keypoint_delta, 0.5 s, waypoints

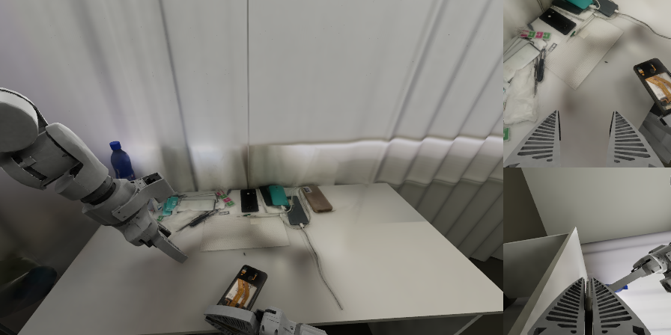R -87 507 212, -94 9 34, -3 -98 17, 11. L -204 452 349, 28 93 24, 66 0 -75, 91. Base. Camera 588, 0 52 85, 100 0 0

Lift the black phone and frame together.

R559459543498457510511485520 L500503498502500494496501501 B500500500
